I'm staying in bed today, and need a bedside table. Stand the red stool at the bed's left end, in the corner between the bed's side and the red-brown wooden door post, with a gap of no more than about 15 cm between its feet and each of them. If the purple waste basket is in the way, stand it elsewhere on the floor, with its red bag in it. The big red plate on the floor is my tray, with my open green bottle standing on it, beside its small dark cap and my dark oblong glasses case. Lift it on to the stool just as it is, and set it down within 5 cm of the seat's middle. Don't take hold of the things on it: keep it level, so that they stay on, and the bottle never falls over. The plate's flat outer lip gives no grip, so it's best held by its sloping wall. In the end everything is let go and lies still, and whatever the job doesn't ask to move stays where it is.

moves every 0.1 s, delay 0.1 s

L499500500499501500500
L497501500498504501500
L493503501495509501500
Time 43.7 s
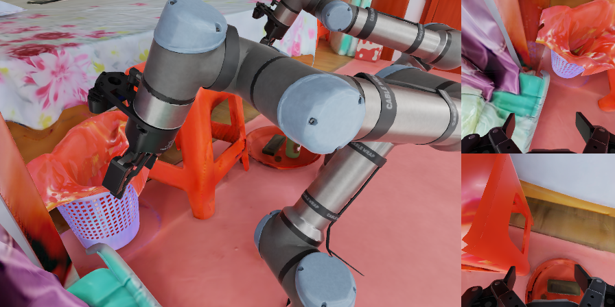C534 R521586528454587519539500592087 L455588355456589516537502593088

L487505502492515502500
L482508503489521503500
L476511505486528504500
L472513507483533505500
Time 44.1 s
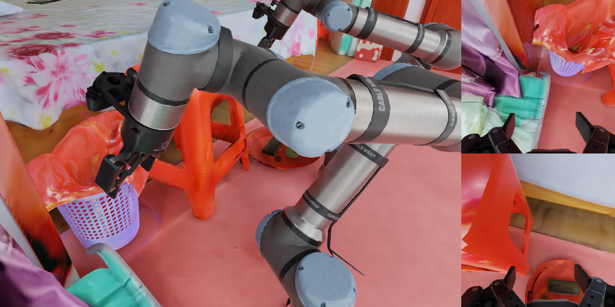C534 R521586528454587519539500592087 L452588355457589515546508588088

L467516510480538506500
L464518513477543507500
L461521517475547507500
L459523521474550508500
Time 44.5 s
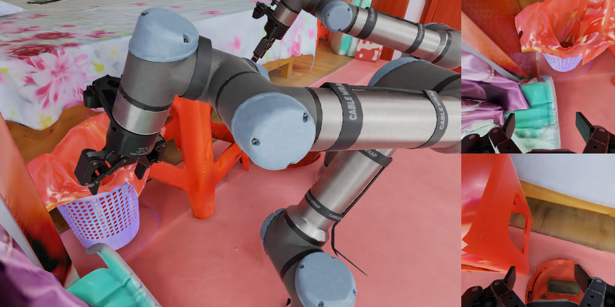C534 R521586528454587519539500592087 L445592358456589515570523568088

L458526525472552508500
L458528529472553509500
L459529533471554509500
L460530536471554509500
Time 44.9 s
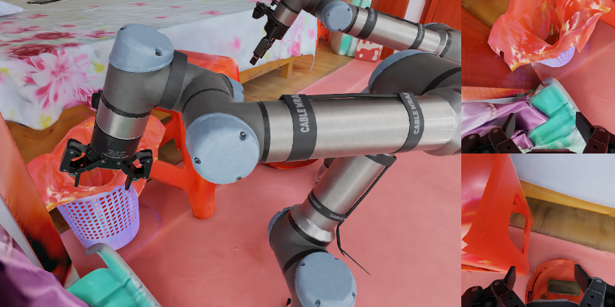C534 R521586528454587519539500592087 L435598363456589513588540526088

L462531539471554509500
L465531541472553509500
L468531542473551509500
L472530542474548509500
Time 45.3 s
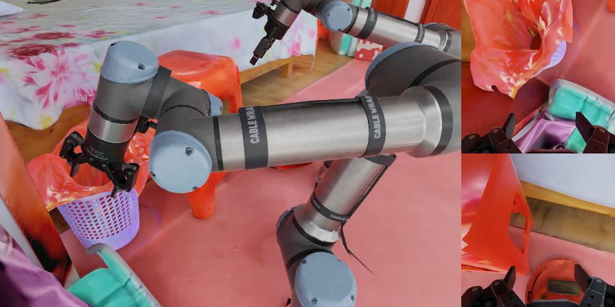C534 R521586528454587519539500592087 L426605373454588513585547476088

L475529541476544509500
L479527539478540508500
L483525536481535507500
L486521532483530506500
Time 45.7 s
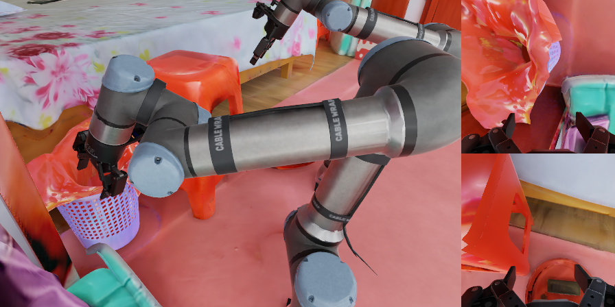C534 R521586528454587519539500592087 L420612383452587513564545438088

L490517526487524505500
L493513519490517504500
L496508512494511502500
L497505507496506501500
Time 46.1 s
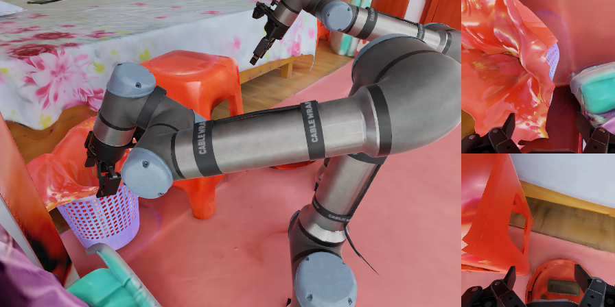C534 R521586528454587519539500592087 L418616389451586513547539421088

L499503504498503500500
L499501502
hold
hold
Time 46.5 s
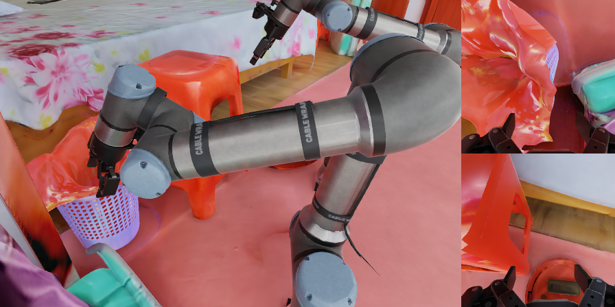C534 R521586528454587519539500592087 L417617390451586513544537418088

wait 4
L497506500
L494511501
L492516502
L490519502
L489521502
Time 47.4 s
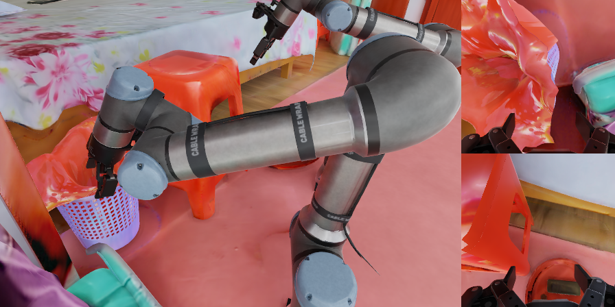C534 R521586528454587519539500592087 L416619391451586513544537418088

L489521502
L489521502
L491518502
L491516502
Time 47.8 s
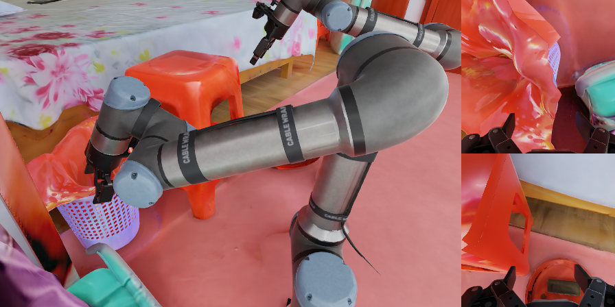C534 R521586528454587519539500592087 L414624391451586513544537418088

L492515502
L492514502
L493514502
L494513502
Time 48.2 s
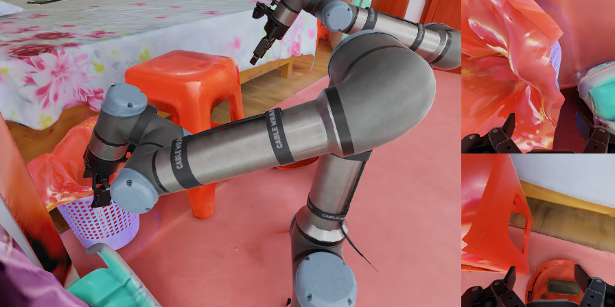C534 R521586528454587519539500592087 L412627392451586513544537418088

L494512501
L495510501
L495509501
L496509501
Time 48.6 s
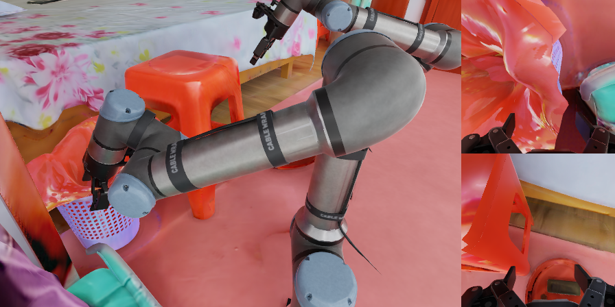C534 R521586528454587519539500592087 L410630392451586513544537418088

L496508501
L496507501
L497507501
L497506501
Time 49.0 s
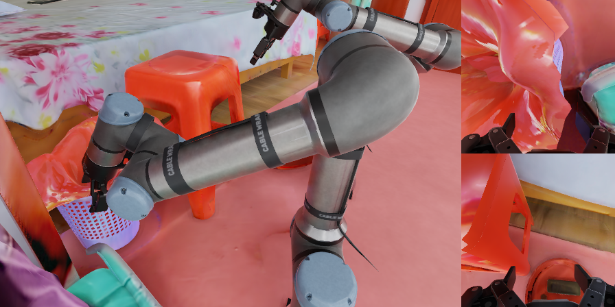C534 R521586528454587519539500592087 L409632393451586513544537418088

L498505501
L498505500
L498505500
L498505500
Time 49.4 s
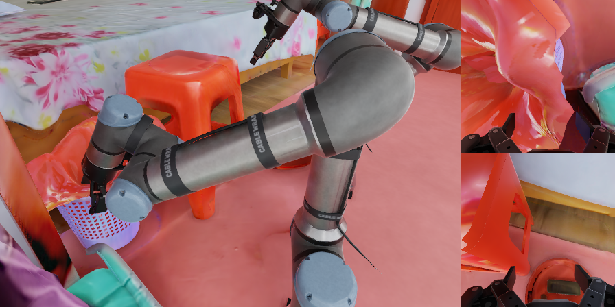C534 R521586528454587519539500592087 L408633393451586513544537418088

L498504500
L498504500
L498504500
L498504500
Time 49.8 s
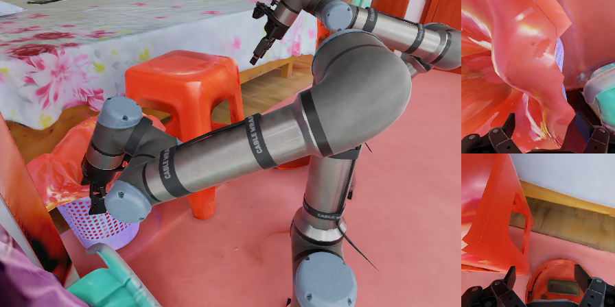C534 R521586528454587519539500592087 L408634393451586513544537418088

L498504500
L498504500
L498504500
L499503500
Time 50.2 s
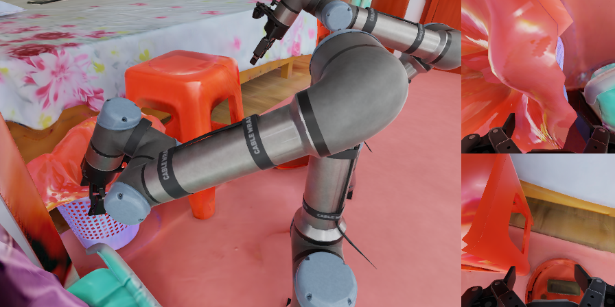C534 R521586528454587519539500592087 L407635393451586513544537418088

L499503500
hold
hold
hold
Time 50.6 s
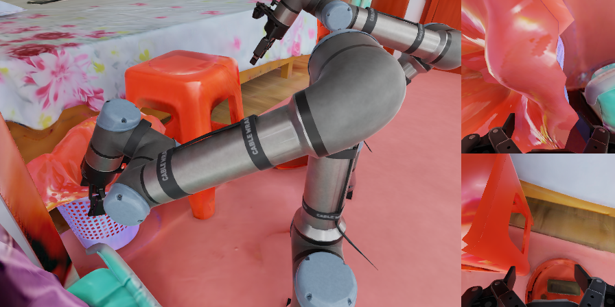C534 R521586528454587519539500592087 L407635393451586513544537418088

hold
hold
hold
hold
L500499500500500500460
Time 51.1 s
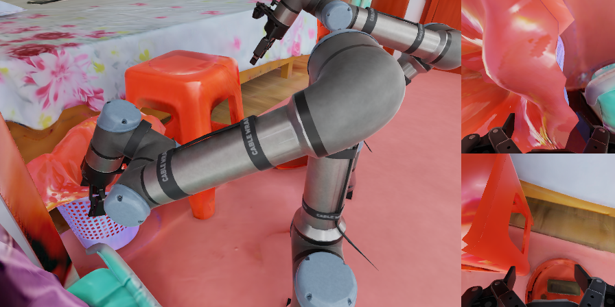C534 R521586528454587519539500592087 L407636393451586513544537418088

L500499500500500500460
L500499500500500500460
hold
L500499500500500500460
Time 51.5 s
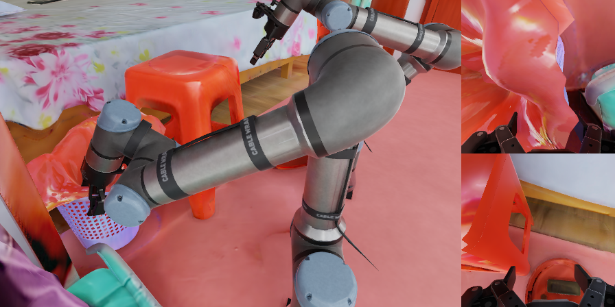C534 R521586528454587519539500592087 L407636393451586513544537418071

L500499500500500500460
L500499500500500500460
L500499500500500501460
L500500500500500501460
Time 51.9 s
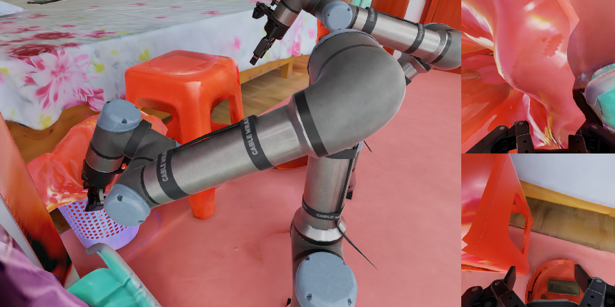C534 R521586528454587519539500592087 L407635393451586513544537418041

L500500500500500501461
L500500500500500501462
L500500500500500500462
hold
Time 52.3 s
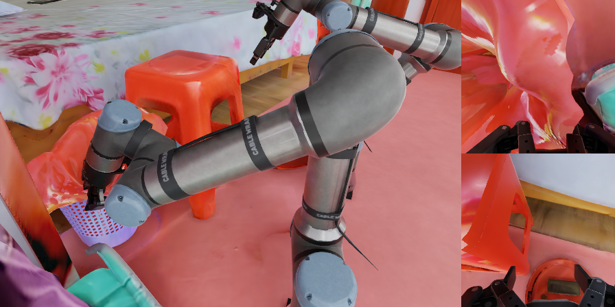C534 R521586528454587519539500592087 L407635393450586513544537418039

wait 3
L502495499
L504489498
L505484496
L506479495
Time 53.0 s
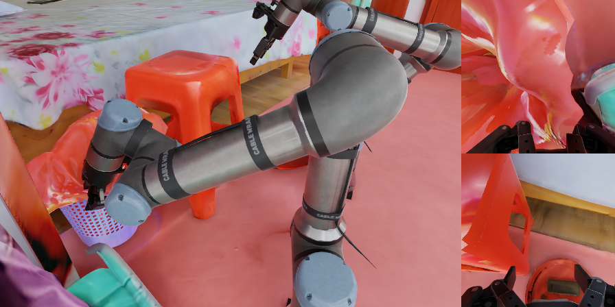C534 R521586528454587519539500592087 L408635393451586513544537418038

L506477495
L506480495
L504485497
L502491498
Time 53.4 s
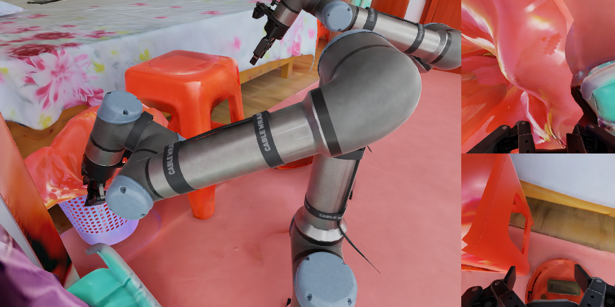C534 R521586528454587519539500592087 L409630392451586513544537418038

L501495499
L500497499
L500498500
hold
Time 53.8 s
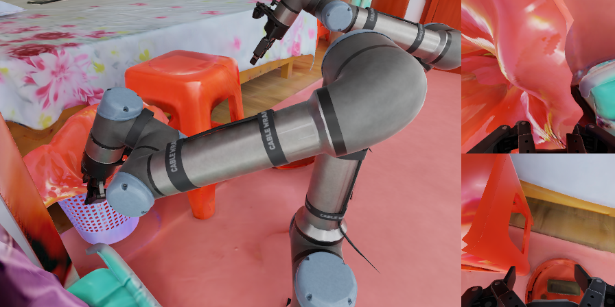C534 R521586528454587519539500592087 L409628391451586513544537418038

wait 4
L501498499
L503491498500498499490
L508480497500496499490
L515466495500492498490
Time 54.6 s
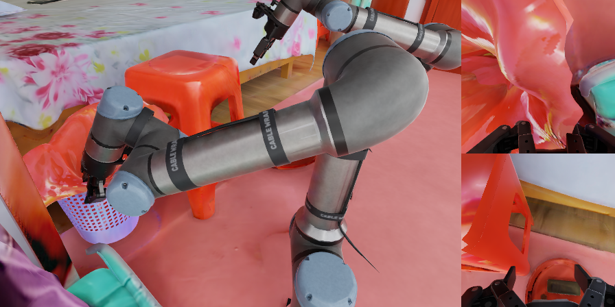C534 R521586528454587519539500592087 L410627391451586513544537418038

L523451492500489497490
L533438490500485496490
L544425486500482496490
L556415483500480496490
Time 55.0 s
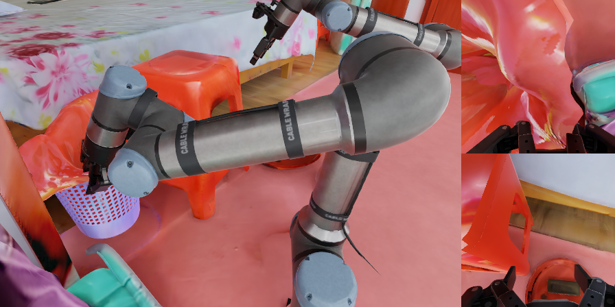C534 R521586528454587519539500592087 L414617389452587509552536422038

L569407479499478496490
L582402475499477497490
L567425480499482498490
L576424477499481498490
